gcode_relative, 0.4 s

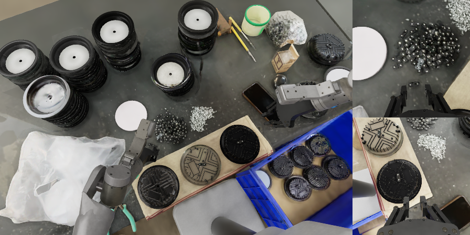R 354 -174 141, 17 57 -80, 96 -27 1, 20. L 447 184 33, 40 -41 -82, -71 -70 0, 33. Camera 267 159 790, 30 -12 -95, -41 -91 -1

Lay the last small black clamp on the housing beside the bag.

T1 G91 G1 X0.0 Y0.0 Z0.0 A0.0 B0.0 C0.0 S20.2
T2 G91 G1 X3.0 Y-2.9 Z-3.9 A0.0 B0.0 C0.0 S33.9
